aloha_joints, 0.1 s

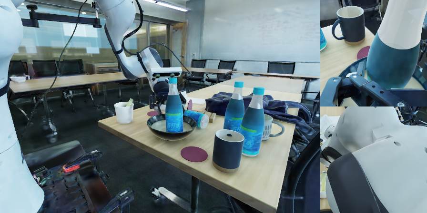R joints 35 45 -12 -96 -31 89 -32, 500 54 109, -32 -83 -46, -93 37 -1, 90. Camera 91 -380 325, 60 74 -30, 78 -62 0
[0.618, 0.780, -0.202, -1.670, -0.541, 1.553, -0.551, 1.00]

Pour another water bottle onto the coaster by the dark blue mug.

[0.619, 0.777, -0.206, -1.673, -0.567, 1.556, -0.557, 1.00]
